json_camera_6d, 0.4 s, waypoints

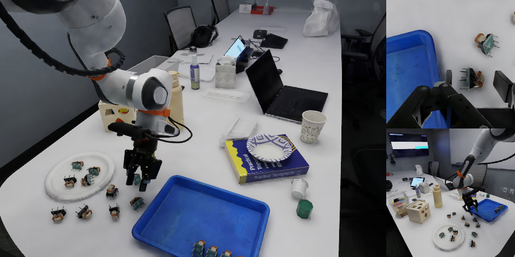R -170 170 761, -22 98 -1, -78 -17 60, 56. Camera 641, -4 -83 -56
{"arm": {"position": [-0.170, 0.170, 0.761], "rotation": [-0.584, -0.140, -0.799, -0.781, -0.172, 0.601], "gripper": 0.056}}

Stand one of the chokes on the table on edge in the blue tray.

{"arm": {"position": [-0.171, 0.196, 0.785], "rotation": [-0.600, -0.159, -0.784, -0.766, -0.168, 0.620], "gripper": 0.056}}
